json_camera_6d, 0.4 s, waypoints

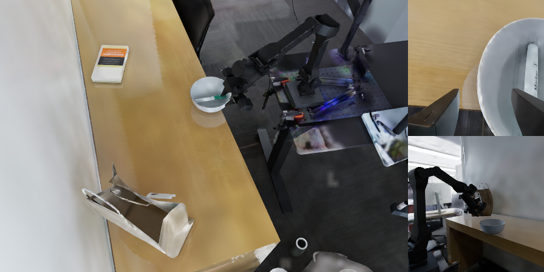R 86 -146 1231, -61 49 63, -37 -87 32, 40. Camera 1075, 0 -53 -84
{"arm": {"position": [0.086, -0.146, 1.231], "rotation": [-0.703, 0.042, -0.710, -0.374, -0.871, 0.318], "gripper": 0.040}}

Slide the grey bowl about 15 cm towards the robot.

{"arm": {"position": [0.114, -0.172, 1.197], "rotation": [-0.703, 0.041, -0.710, -0.371, -0.873, 0.317], "gripper": 0.040}}
